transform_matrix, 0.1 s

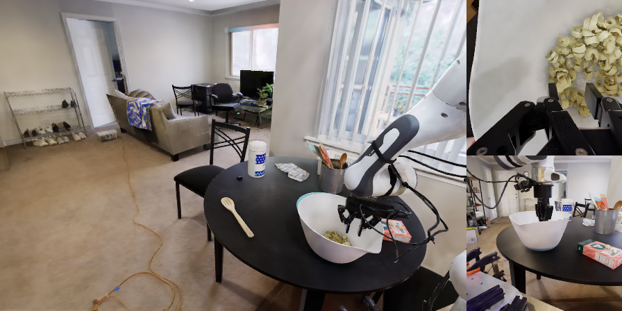R 386 -83 121, -1 0 -100, 64 77 0, 34. Camera -98 523 706, 87 -26 -41, -29 -96 1
matrix: -0.771 0.637 -0.009 0.386 0.637 0.771 0.004 -0.083 0.010 -0.002 -1.000 0.121; gripper: 0.034

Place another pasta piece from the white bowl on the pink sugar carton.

matrix: -0.764 0.645 -0.011 0.390 0.645 0.764 0.001 -0.085 0.009 -0.006 -1.000 0.119; gripper: 0.035
